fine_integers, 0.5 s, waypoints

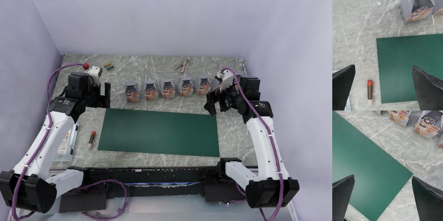R 269 -258 238, 67 40 -62, 51 -86 0, 87. L 315 227 221, 72 -16 -67, -20 -98 2, 87. Camera -160 24 952, 48 -9 -87, -8 -100 6
26921,-25828,23770,-25456,-6959,-12227,8738,31465,22728,22119,27727,-2633,12264,8650

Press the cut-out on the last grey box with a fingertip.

26926,-25827,23775,-25456,-6949,-12207,8775,30444,23141,21782,27129,-4486,11890,8760
